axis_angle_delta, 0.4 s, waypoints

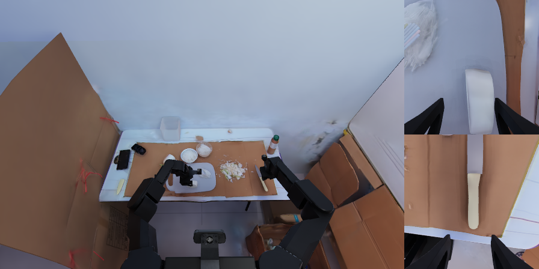R 535 -360 92, 0 0 -100, 18 -98 0, 43. L 541 94 53, 3 -35 -94, -100 0 -3, 55. Camera -74 16 1183, 66 1 -75, 0 -100 -1

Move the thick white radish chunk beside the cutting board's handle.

right position: 0.0 0.0 0.0; gripper: 4.4
left position: -0.8 -0.4 -1.3; rotation: 0.07 0.99 -0.12 1.6; gripper: 1.4
